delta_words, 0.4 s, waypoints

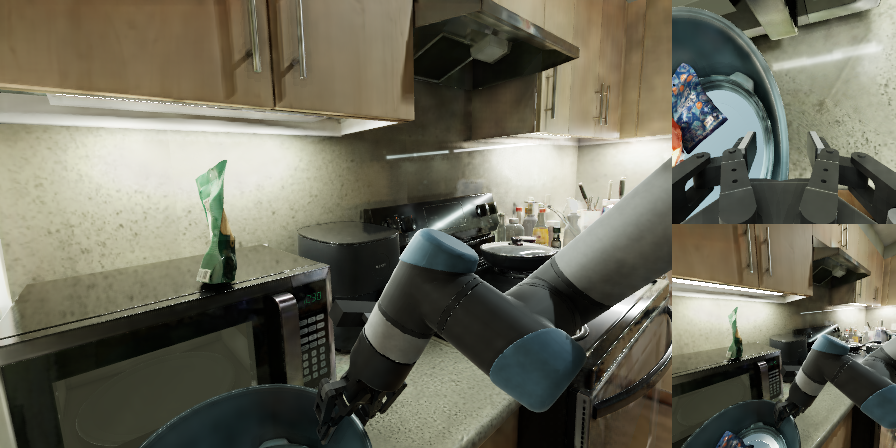R -8 345 410, -43 89 17, 80 29 53, 45. Camera 450, -1 14 99, 100 5 0

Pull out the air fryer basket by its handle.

R right 15 up 35 tipaway 0 open 5
